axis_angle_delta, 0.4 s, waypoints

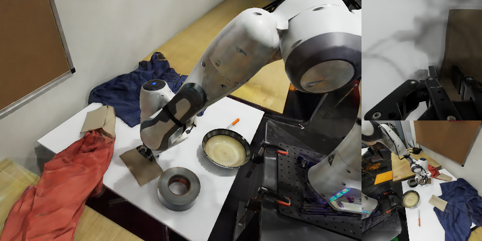R 608 23 15, 0 -1 -100, 57 82 -1, 28. Camera 409 520 731, 15 -71 -69, -95 -29 9

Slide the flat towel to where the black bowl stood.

position: 0.2 0.0 -0.3; rotation: 0.47 -0.85 0.24 0.7; gripper: 0.0
